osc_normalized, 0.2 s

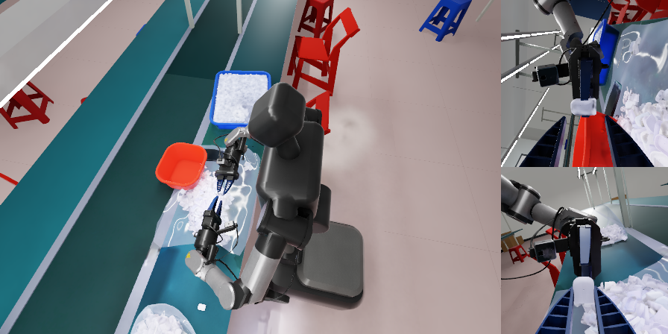R 275 -4 141, 0 100 0, 97 0 -26, 21. L 281 40 143, 0 -100 0, -26 0 -97, 42. Camera 31 498 1203, 11 -53 -84, -98 -20 0

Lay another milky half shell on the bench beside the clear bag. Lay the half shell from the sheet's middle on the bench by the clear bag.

[0.000, 0.000, 0.000, 0.000, 0.000, 0.000, 0.68, 0.000, -0.003, -0.002, -0.001, 0.001, 0.004, 0.15]
